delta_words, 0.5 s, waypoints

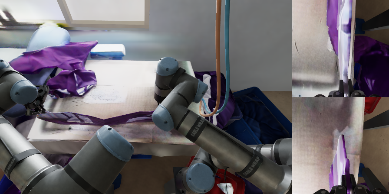R 86 690 393, 1 100 0, 3 0 -100, 9. L -508 688 374, -1 100 0, 3 0 -100, 9. Camera 992, 2 83 56, 100 -2 0

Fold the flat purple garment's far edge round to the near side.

R right 33 down 7 away 116 tipnear 5 ccw 4 close 9 L right 39 down 12 away 72 tipnear 6 ccw 4 tipright 1 close 9
